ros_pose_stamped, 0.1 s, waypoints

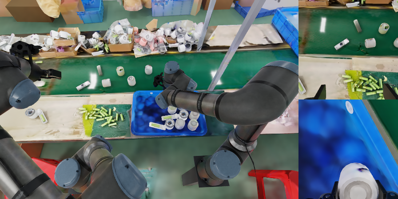R 459 -151 51, 0 0 -100, 84 -53 0, 57. L 370 413 426, 48 1 -88, 2 -100 0, 87. Camera -98 -22 975, 51 -1 -86, -5 -100 -2
right_pose: {position: {x: 0.4593, y: -0.1507, z: 0.0506}, orientation: {x: -0.876, y: -0.482, z: 0.000, w: 0.002}}
right_gripper: {position: 0.0575}
left_pose: {position: {x: 0.3697, y: 0.4126, z: 0.4264}, orientation: {x: -0.968, y: -0.007, z: -0.249, w: 0.003}}
left_gripper: {position: 0.0874}

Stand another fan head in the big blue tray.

right_pose: {position: {x: 0.4594, y: -0.1507, z: 0.0507}, orientation: {x: -0.878, y: -0.479, z: 0.001, w: 0.002}}
right_gripper: {position: 0.0711}
left_gripper: {position: 0.0876}
